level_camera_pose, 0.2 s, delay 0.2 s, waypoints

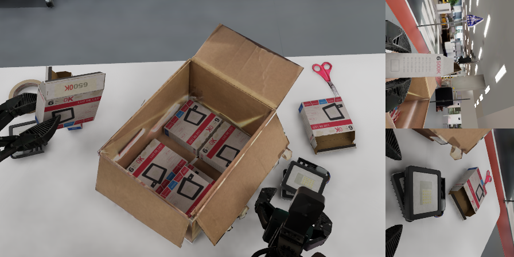R 235 803 265, 39 59 71, 88 0 -48, 94. L -257 580 357, 87 -3 49, 49 9 -87, 37. Camera 838, 0 88 48, 100 0 0
R559701316539559571588500452094 L436645339587497549549509413037

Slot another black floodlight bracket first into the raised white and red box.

R559701316538559571588499453094 L435646340587496549549509413020
